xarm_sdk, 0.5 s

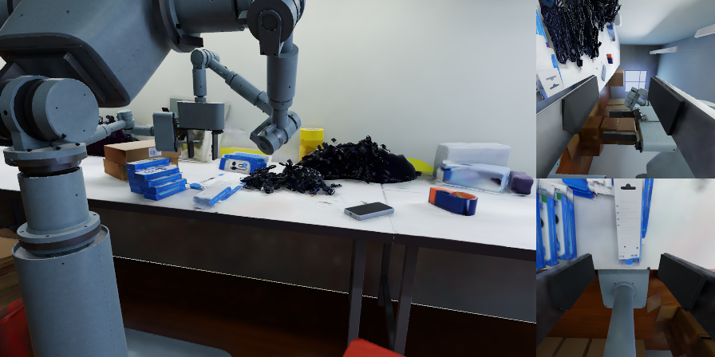R 320 -44 173, 3 2 -100, -1 -100 -2, 80. L 493 69 220, 1 -100 0, -1 0 100, 61. Camera -647 -542 382, 93 26 -26, 27 -96 0
right.set_servo_cartesian([320.0, -43.6, 172.9, -178.7, -1.6, -0.8])
right.set_gripper_position(769)
left.set_servo_cartesian([492.6, 68.8, 220.1, 90.2, -0.4, 0.7])
left.set_gripper_position(590)

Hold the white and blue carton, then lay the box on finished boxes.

right.set_servo_cartesian([317.4, -47.2, 145.3, -178.0, -1.2, -0.7])
right.set_gripper_position(774)
left.set_servo_cartesian([477.8, 84.4, 220.9, 90.3, -0.3, 0.8])
left.set_gripper_position(603)
